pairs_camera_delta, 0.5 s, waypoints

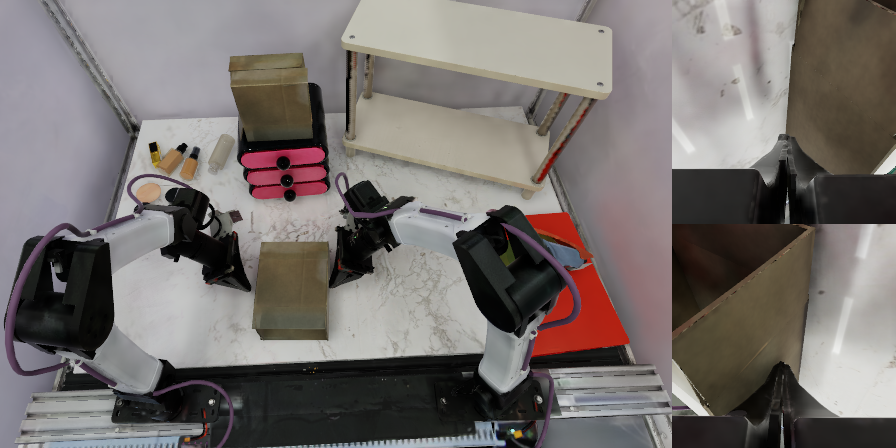R -6 119 871, -55 47 69, 83 28 47, 0. L -192 130 872, 59 43 69, 81 -34 -48, 0. Camera 858, -2 -51 -86

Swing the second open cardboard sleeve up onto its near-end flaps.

R: position x=-10 y=-3 z=-11 rotation rx=+0.5 ry=-0.6 rz=+1.7 | L: position x=+29 y=-6 z=-9 rotation rx=-0.2 ry=+2.6 rz=+0.5
